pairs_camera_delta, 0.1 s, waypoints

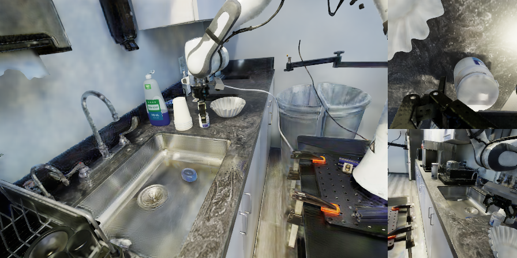R 48 -45 893, 15 89 44, -4 45 -89, 87. Camera 430, -14 -87 -47

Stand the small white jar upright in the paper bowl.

position x=+3 y=+2 z=+8 rotation rx=+1.9 ry=-0.1 rz=+0.2 grip=-44
